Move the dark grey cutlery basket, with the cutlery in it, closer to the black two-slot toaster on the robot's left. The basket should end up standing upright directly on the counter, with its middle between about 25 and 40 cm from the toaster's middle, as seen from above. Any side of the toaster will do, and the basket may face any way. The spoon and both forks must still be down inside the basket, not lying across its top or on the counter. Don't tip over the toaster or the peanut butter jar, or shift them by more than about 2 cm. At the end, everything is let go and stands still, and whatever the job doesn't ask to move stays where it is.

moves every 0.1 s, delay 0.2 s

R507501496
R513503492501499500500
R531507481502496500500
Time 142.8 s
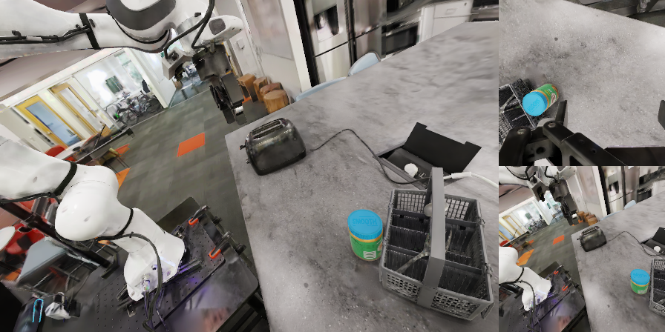C534 R468553360499597475453522586088e357474335

R548509472503494500500
R566513462504491501500
R578516457505489501500
R584520456506487502500
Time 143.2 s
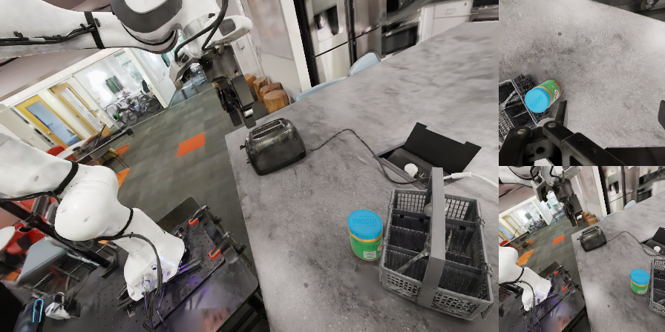C534 R477555354500597477450520584088e362474337

R587521457506485502500
R589523457507484502500
R590524458507483502500
R590526457507482502500
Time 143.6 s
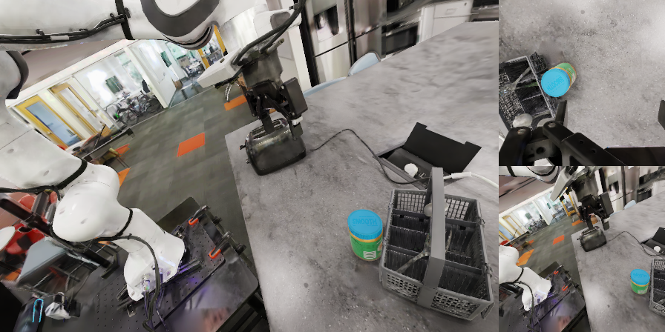C534 R498562340501599485439513578088e379476341

R590528457506482502500
R590532457506483501500
R589536458506483501500
R581538462505485502500
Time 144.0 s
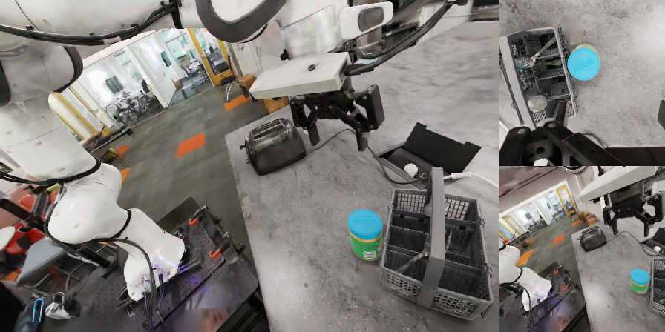C534 R524572324502600494425505566088e404487343

R574539467505487502500
R561534476504489502500
R550529483503491502500
R537520490502494501500
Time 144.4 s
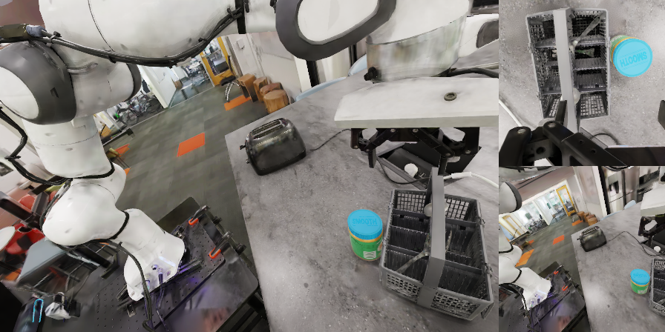C534 R540583314501600498419502559088e421501341

R528512495502495500500
R518504500502496500500
R511498502502497500500
R507495503502498500500
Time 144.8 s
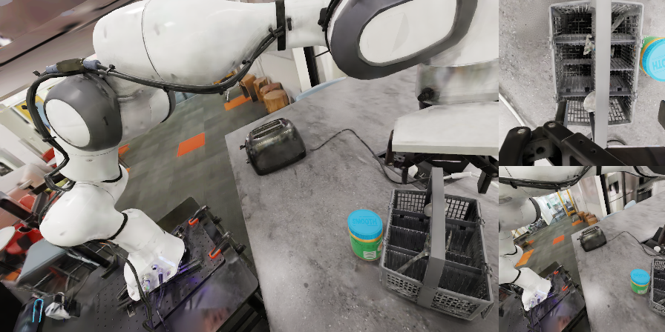C534 R548590310500600498416501555088e431514337

R505495503
R503496503
R503497502
R502498501
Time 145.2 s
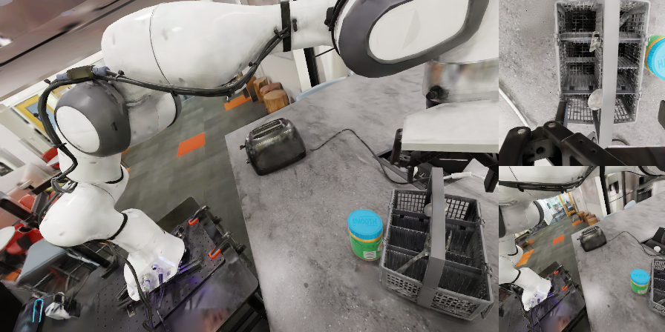C534 R549589311500600498416501554088e432517336

R502499501
hold
hold
hold
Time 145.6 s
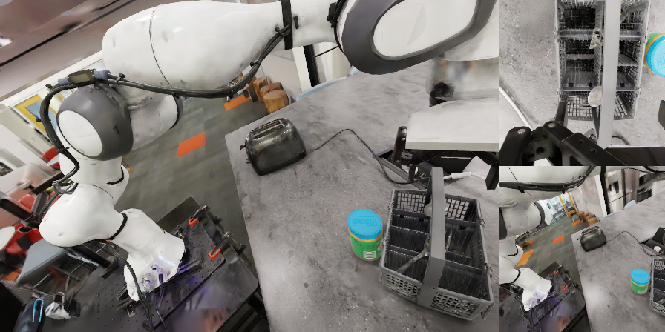C534 R550589311500600500416500554088e433518336

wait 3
R497508500
R496515499
R495529499500500500484
R496539499500500499484
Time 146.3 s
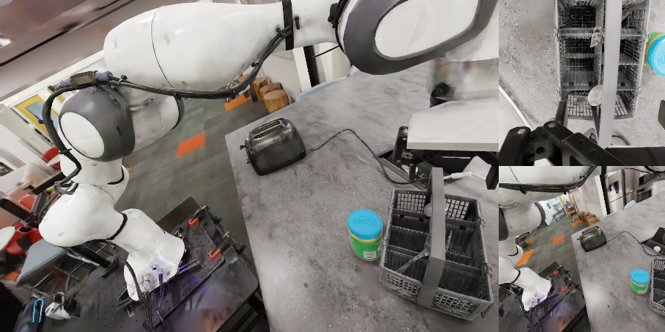C534 R550590311499600500416499554088e433518336

R498538500500500498472
R498532500500500498483
R499519501500500498460
R500509501499500498460
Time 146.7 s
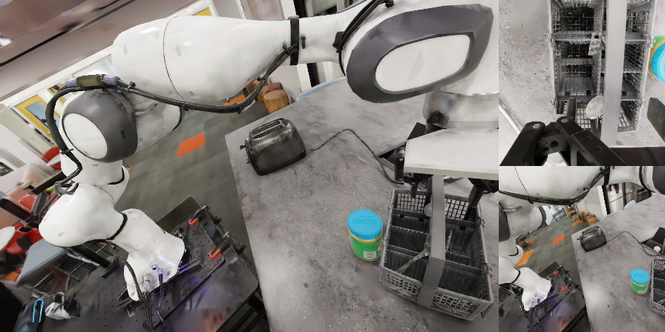C534 R549600311498600500416498554064e433519336

R501503501499500498460
R501501501499500498460
R501501501499500498465
R501501501499500498475
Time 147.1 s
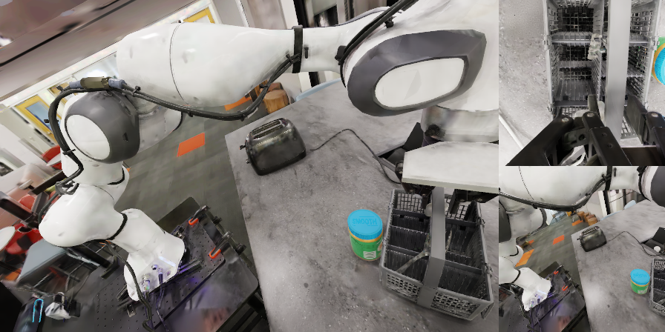C534 R548602311498600501416498554025e434519336

R502492500499500498483
R502484499499500498483
R503462497499500497482
R504440496498500497490
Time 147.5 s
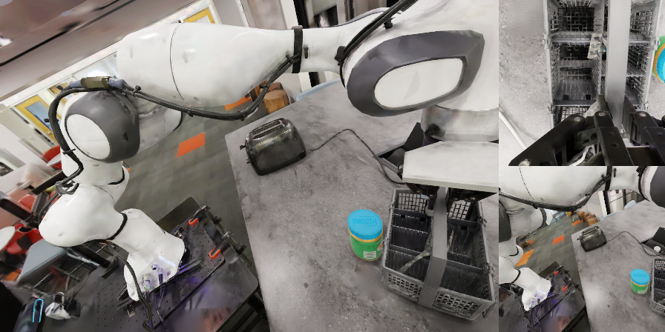C534 R549602311499600500416499553017e433518336

R504417497497500496490
R500402498497500497490
R496405498497501498490
R493414498497502500490
